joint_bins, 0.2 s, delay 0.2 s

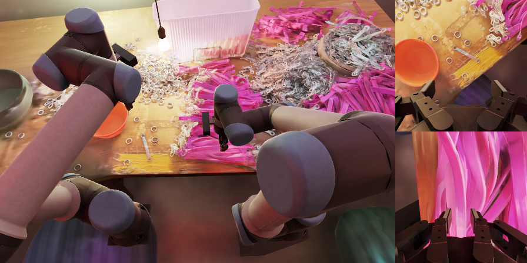R joints -167 -91 139 -132 -90 -78, 290 -75 61, -10 -2 -99, 99 1 -10, 30. L joints -205 -116 116 -90 -90 18, 331 272 315, -1 0 -100, -67 -74 1, 85. Camera -172 20 942, 51 0 -86, -3 -100 -2

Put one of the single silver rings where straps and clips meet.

128 123 126 135 128 128 90 128 128 128 128 128 128 255
